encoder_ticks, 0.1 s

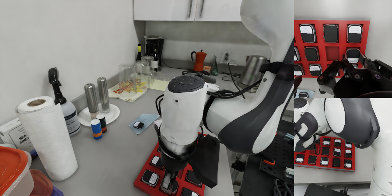R joints 33 31 12 -128 -21 157 49, 359 393 39, 0 -1 -100, -24 97 -1, 40. Camera 248 645 483, 56 -67 -48, -76 -65 2
2423,2406,2186,591,1808,3833,2609,40

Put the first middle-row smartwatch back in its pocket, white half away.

2425,2409,2185,593,1817,3837,2605,0
